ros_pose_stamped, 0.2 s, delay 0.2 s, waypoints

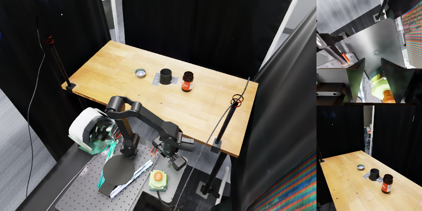R 58 -190 40, -1 2 -100, -35 -94 -2, 38. Camera -377 -386 1031, 55 32 -77, 50 -87 0
pose: {position: {x: 0.0580, y: -0.1897, z: 0.0401}, orientation: {x: -0.984, y: 0.179, z: 0.006, w: 0.010}}
gripper: {position: 0.0380}

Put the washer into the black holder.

pose: {position: {x: 0.0484, y: -0.1886, z: 0.0176}, orientation: {x: -0.984, y: 0.179, z: 0.006, w: 0.010}}
gripper: {position: 0.0398}
